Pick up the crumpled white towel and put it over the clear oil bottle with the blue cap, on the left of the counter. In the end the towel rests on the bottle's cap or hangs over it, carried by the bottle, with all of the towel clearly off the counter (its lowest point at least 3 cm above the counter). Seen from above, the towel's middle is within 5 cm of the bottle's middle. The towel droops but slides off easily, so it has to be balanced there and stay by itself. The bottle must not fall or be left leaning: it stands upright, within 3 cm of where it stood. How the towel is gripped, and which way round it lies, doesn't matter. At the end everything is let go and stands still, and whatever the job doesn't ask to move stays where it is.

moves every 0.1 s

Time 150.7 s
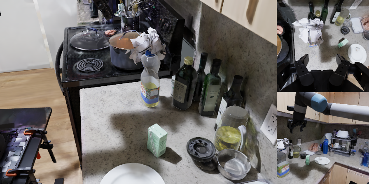C537 R471572457547588489506484401070

R496502501
R496502501
R496501500
R496500500
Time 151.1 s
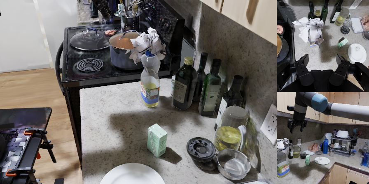C537 R470572457547588489506484401070

R496501500
R496501500
R496501500
R496501501
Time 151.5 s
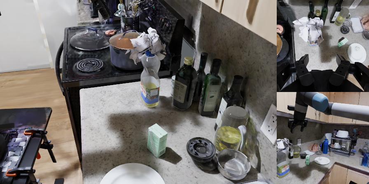C537 R469572456547588489506484401070

R497502501
R498502501
R498502500
R499502500
R499501500
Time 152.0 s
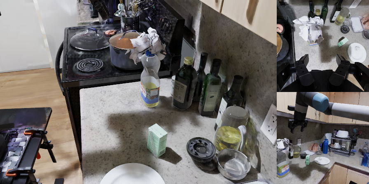C537 R468572456546588489506484401070

hold
hold
hold
hold
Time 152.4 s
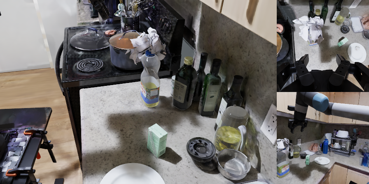C537 R468572456546588489506484401070

hold
hold
hold
hold
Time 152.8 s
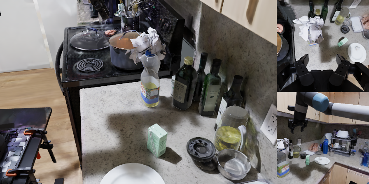C537 R468572456546588489506484401070

hold
hold
hold
hold
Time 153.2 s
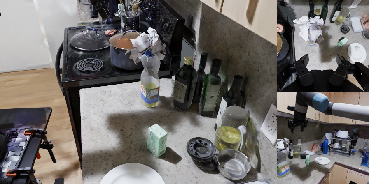C537 R468572456546588489506484401070

hold
hold
hold
hold
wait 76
done
